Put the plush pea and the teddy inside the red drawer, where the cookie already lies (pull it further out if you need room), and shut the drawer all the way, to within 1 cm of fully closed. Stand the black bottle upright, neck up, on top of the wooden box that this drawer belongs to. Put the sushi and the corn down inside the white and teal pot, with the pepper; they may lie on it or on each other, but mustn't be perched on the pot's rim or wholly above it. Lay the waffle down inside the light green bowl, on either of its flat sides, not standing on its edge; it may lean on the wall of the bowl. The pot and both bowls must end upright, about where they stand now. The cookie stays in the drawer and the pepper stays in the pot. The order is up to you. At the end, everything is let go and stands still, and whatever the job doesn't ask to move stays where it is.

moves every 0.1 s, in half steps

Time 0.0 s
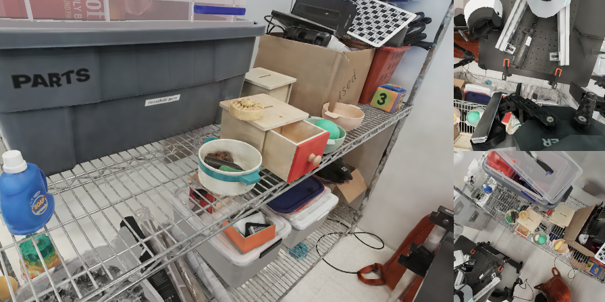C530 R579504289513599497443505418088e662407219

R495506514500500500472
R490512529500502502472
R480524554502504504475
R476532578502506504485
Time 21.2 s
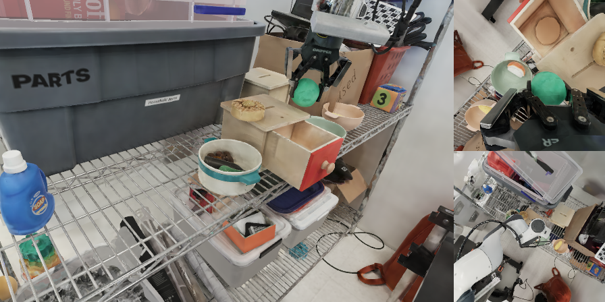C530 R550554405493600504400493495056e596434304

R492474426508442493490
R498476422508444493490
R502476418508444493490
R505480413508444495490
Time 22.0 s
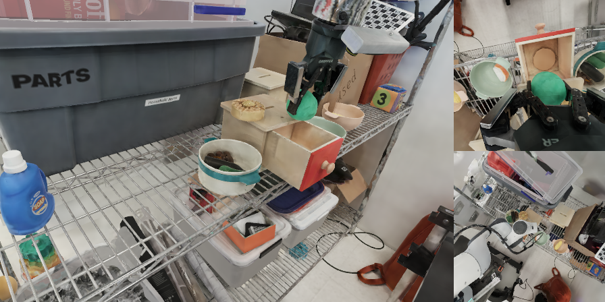C530 R545555386491599508418497442056e599424297

R525482430506464496490
R524480452504478496490
R524478470504488498490
R521494484502494498490
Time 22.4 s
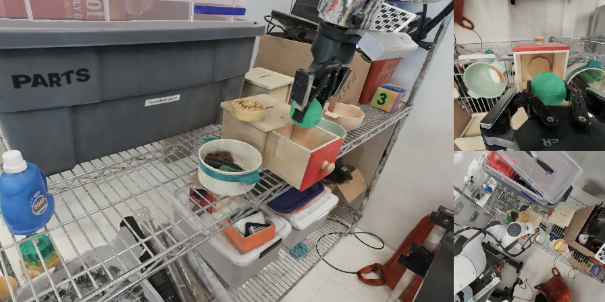C530 R545555380491599508425498434056e600421294

R517510491
R515534493
R512554497
R510548499
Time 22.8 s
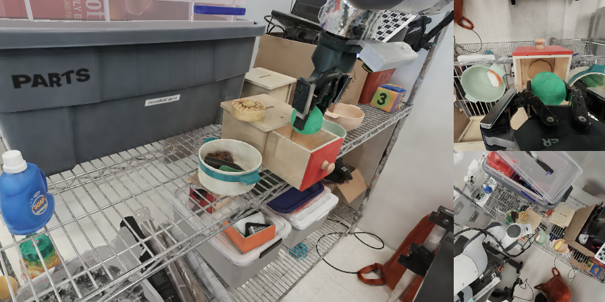C530 R546559379491599508426499433056e600422295

R508550503
R504542506
R501536510
R499526512
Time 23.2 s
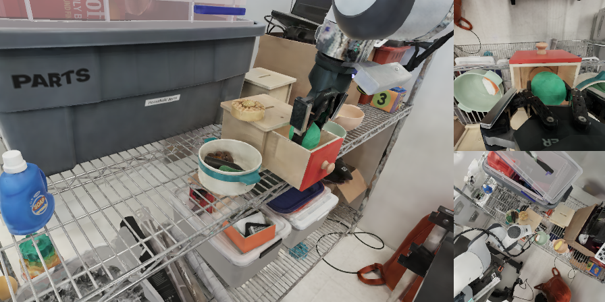C530 R547567378492599508426499433056e598426298

R497520514
R495516516
R495512518
R495508516
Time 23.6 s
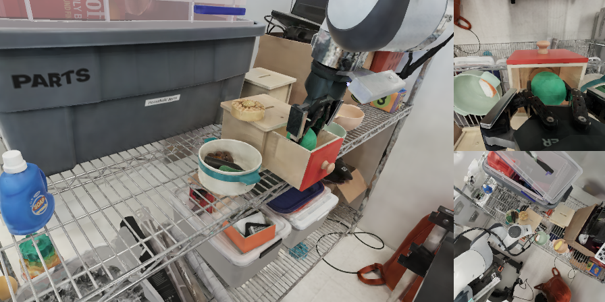C530 R546570379492599508426499433056e597428300

R495508516
R493508517
R493510519
R493506517
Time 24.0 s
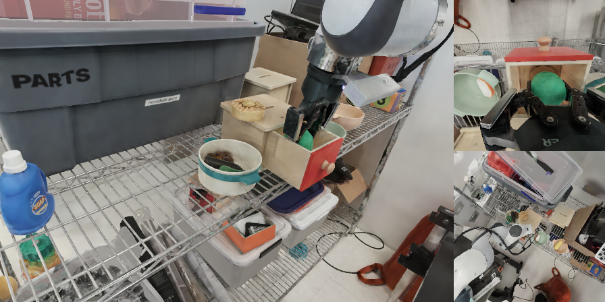C530 R545572380492599508426499433056e596430301

R497502514
R499498510
R501496510
R501494508
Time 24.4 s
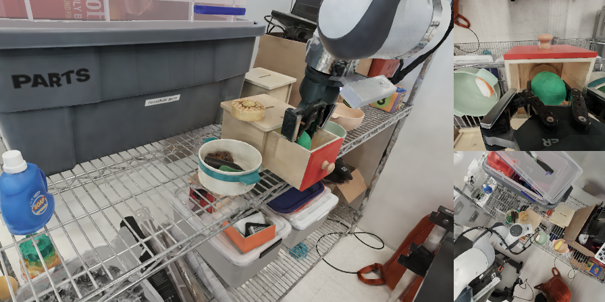C530 R545573381491599508426499433056e595431302

R502494506502500498514
R502496504502500498513
R504498500500500498513
R504500500500500498507
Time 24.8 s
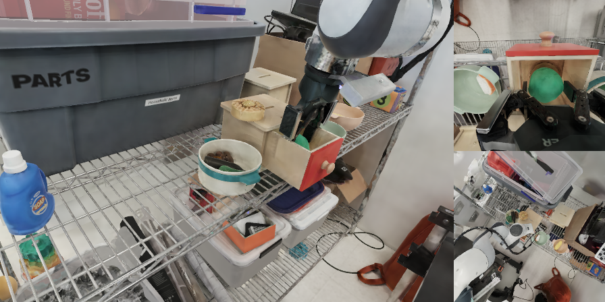C530 R545572382491599509426500432069e596431302

hold
hold
hold
hold
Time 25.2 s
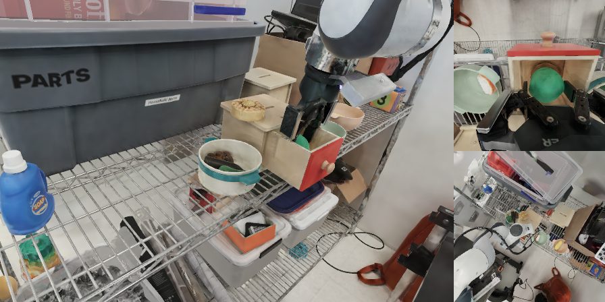C530 R545572382492599509427500432069e596431302

hold
hold
hold
hold
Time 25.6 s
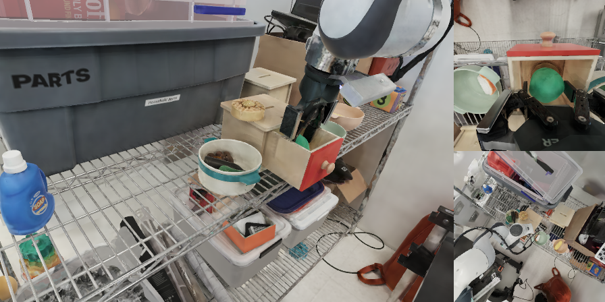C530 R545572382492599509426500433069e596431302

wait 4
R507498491
R513498485
R528498470
R541496457
R535492463
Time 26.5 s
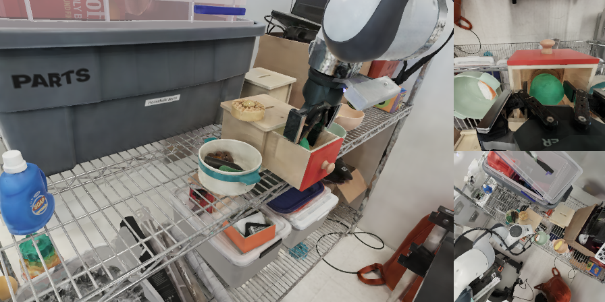C530 R547573379493599508426500433069e596430301

R535490461
R531488463
R522486470504498504461
R512486477504498504461
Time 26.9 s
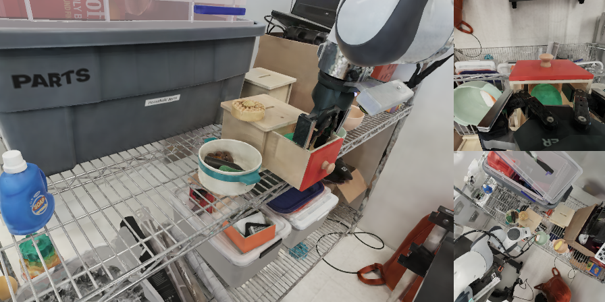C530 R551574375493600507426500433061e597428300

R507486483504498504464
R503486490504498504474
R502488500504498504484
R501488508502498504493
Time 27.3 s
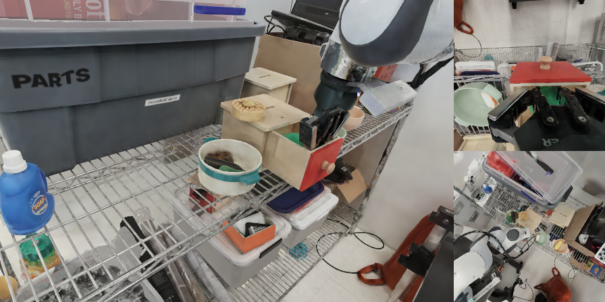C530 R551573375493599507426500433030e598427300

R499488514
R500488520
R498490522
R498494522
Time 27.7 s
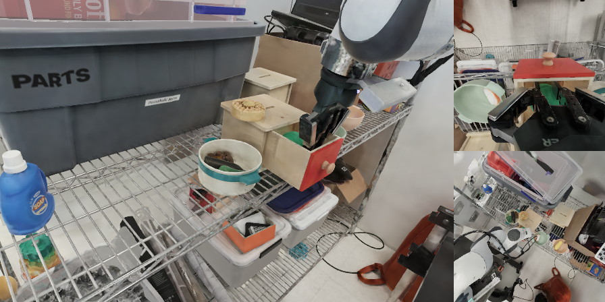C530 R551572377493599509425500434030e598427300

R498496520
R497500518
R497502514
R497506510
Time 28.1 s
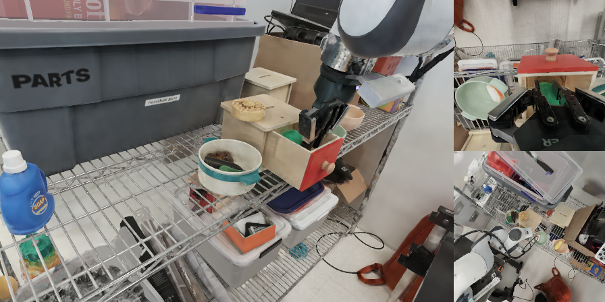C530 R551571379493599509425500434030e598428300

R498506506
R498506504
R498504504
R498504504
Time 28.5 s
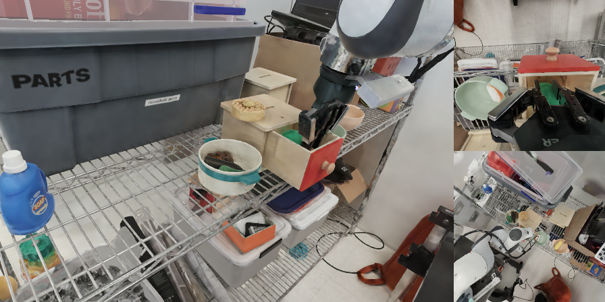C530 R551571379492599509425500434030e598428301

R498502504
R498502502
hold
hold
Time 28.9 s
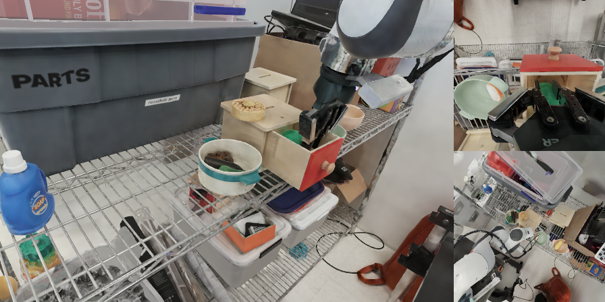C530 R551572380492599508426500432030e599428301

hold
hold
hold
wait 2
R502486496
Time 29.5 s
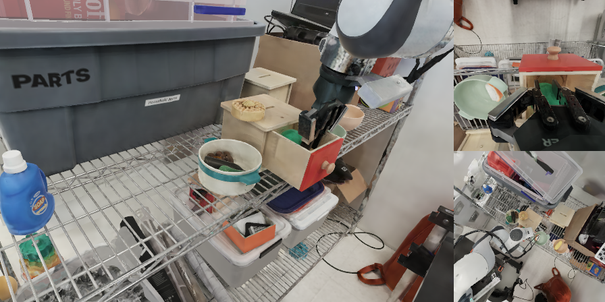C530 R551572380492599508426499433030e599428301

R505472492
R509452489
R513432483
R500414472504490502500
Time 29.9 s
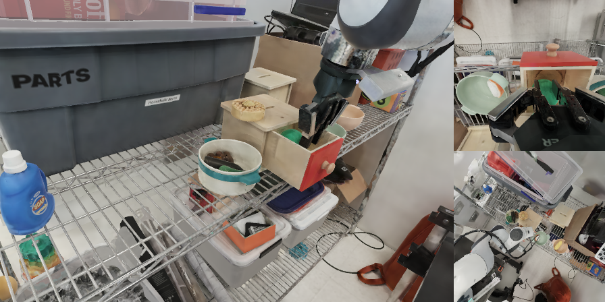C530 R550568381491599509426499432030e600426300

R487404459506480502500
R464418445510470503500
R447434436512464503500
R449454440512466503500
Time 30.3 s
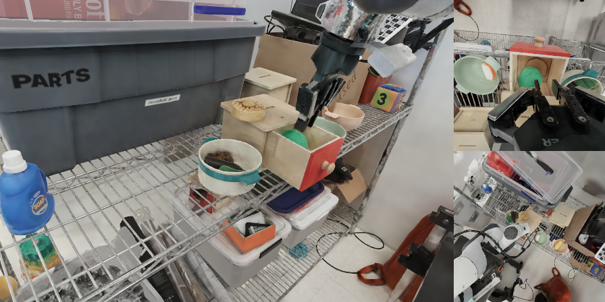C530 R543557376486598511436500423030e602420294

R442470444516464503507
R436478451518462505507
R445482460518466503507
R437492465518464505500
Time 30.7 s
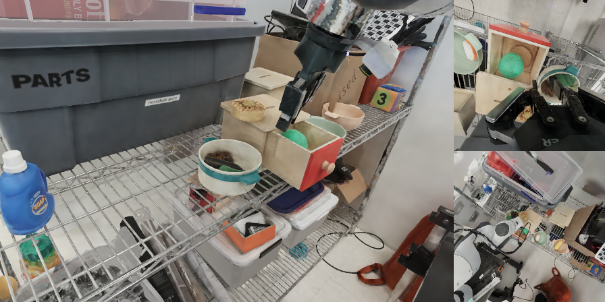C530 R532554370481597514451503413037e601419292

R432498471520462504500
R440504479518466505500
R433518485518466505500
R427532490520464504500
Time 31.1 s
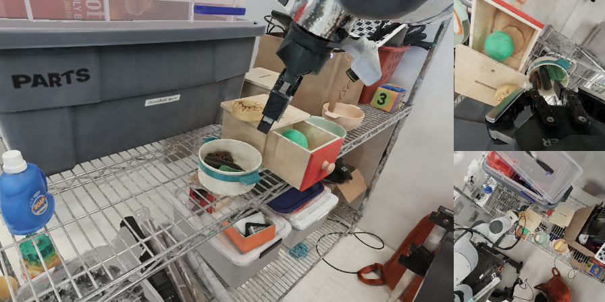C530 R522555366476596517466508406037e598420292

R428534498520468504500
R426538504518470503500
R432538507516472503500
R439534511516476503500
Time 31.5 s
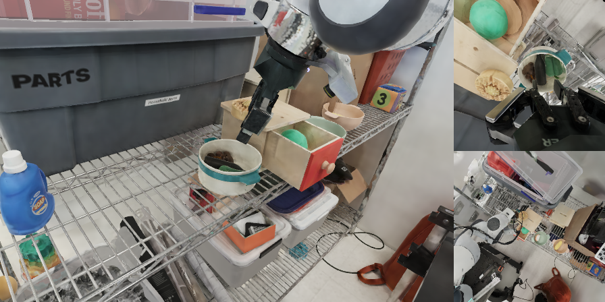C530 R513560365472594520480514403037e594425295

R447530512514478503500
R455526510514482503500
R465518509512486503500
R471514508510488503500
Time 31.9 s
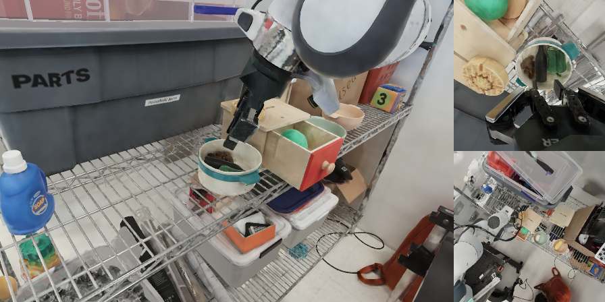C530 R508563366470593521487518402037e591430297

R474512506510490503500
R474510506508490501500
R474512504508490501500
R472512502508490501500
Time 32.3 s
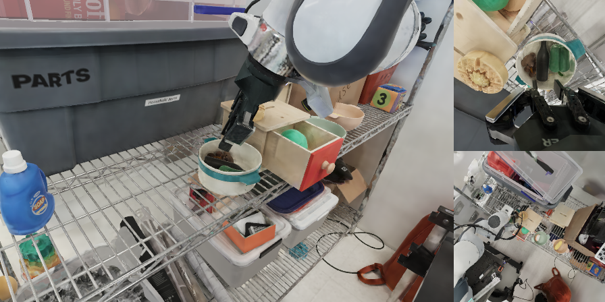C530 R506565367469593522491520402037e590432298

R474510502508492503500
R480508502508494503500
R484504501506494502500
R488502499506496502500
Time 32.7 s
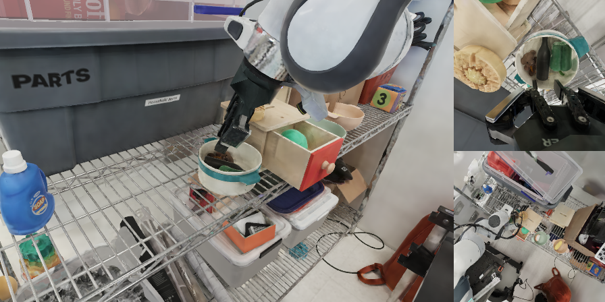C530 R504566367468592522492521402037e589433299

R490500499506496502500
R490500499506496502500
R494500498
hold
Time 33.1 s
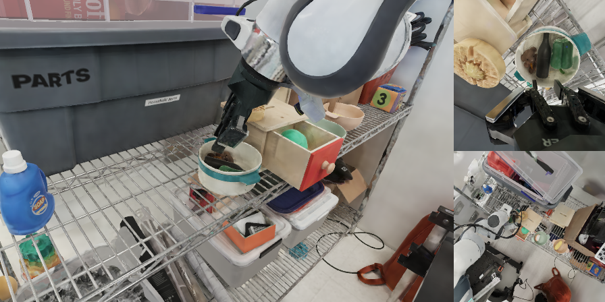C530 R502566367467591523494523403037e589434299

hold
hold
hold
hold
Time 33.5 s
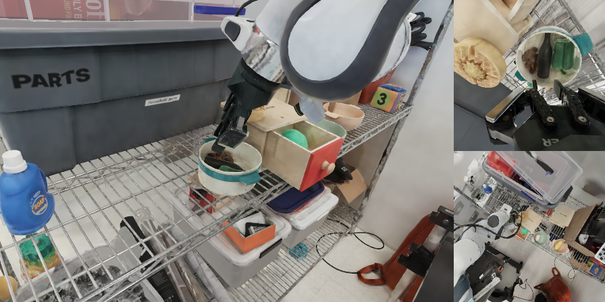C530 R503566367467591524494524403037e588434298

hold
hold
hold
R496512500
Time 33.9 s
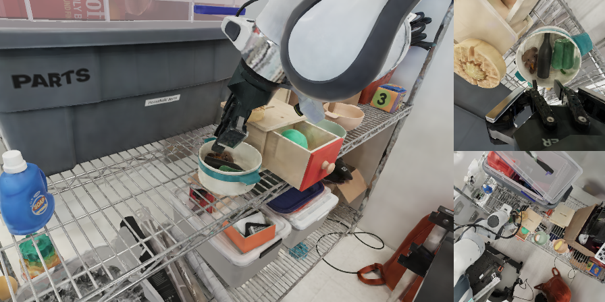C530 R503566367467591524494523403037e588434299

R492526505
R489542509498500500500
R483554513
R483558517
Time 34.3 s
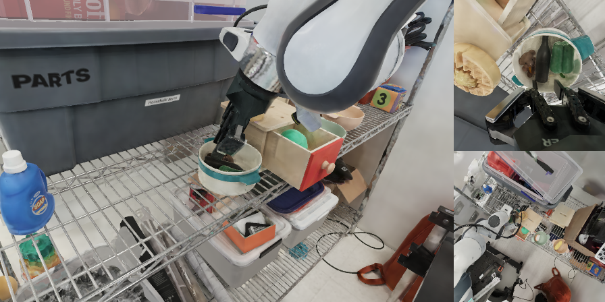C530 R502571367467592523494522403037e587437300

R483554519
R485540517
R487534517
R489526515
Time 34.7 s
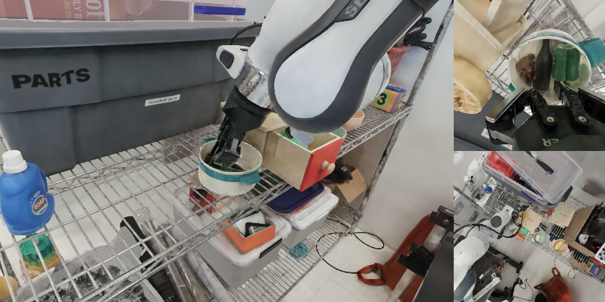C530 R502577368467592523493522403037e585442302

R489524513
R491522513
R493522511
R495522510
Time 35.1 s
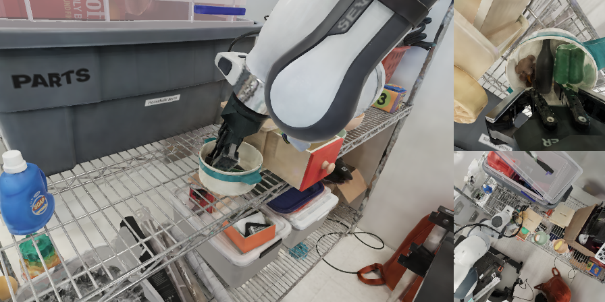C530 R501580369467592523493522403037e584444303

R495522510
R497522508
R496520506
R498518504
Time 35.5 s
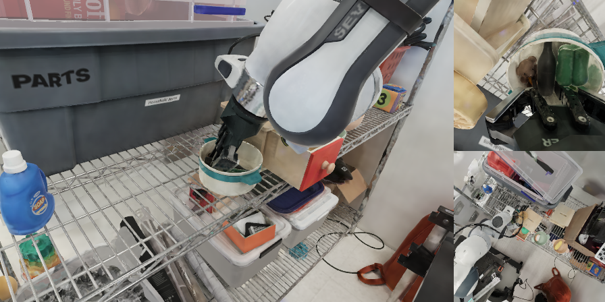C530 R501581369467591524493523403037e584446303

R498516502
R498514502
R498514502
R498514502
R498514502498498498463
R498512500498498498463
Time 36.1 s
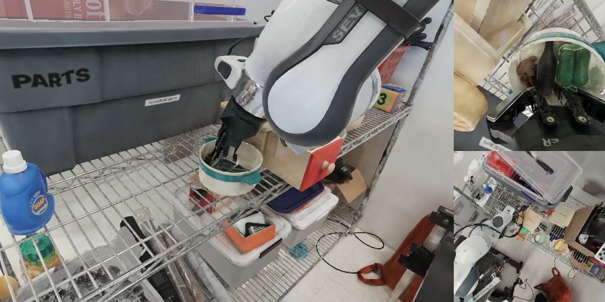C530 R501581370466591524493523403031e584446303

R500512498498498498466
R502514498498498498472
R502512498498498498472
R502512498498498498472
R502512498
R502512498
R502512498
R502512498
R502512498
R502512498
R502512498
R502512498
R502512498
R502512498
R502512498
R502512498
R502498494
R503484492
R505462488
R505442484
R508422479500498496490
